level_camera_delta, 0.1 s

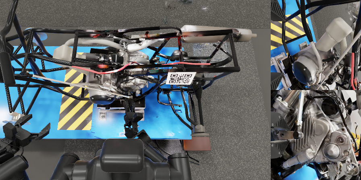R -42 1272 381, -14 28 95, 86 51 -3, 25. L -493 1007 196, 32 59 74, 91 2 -40, 108. Camera 1626, 0 94 33, 100 0 0

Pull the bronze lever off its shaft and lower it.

R476525498498498506475
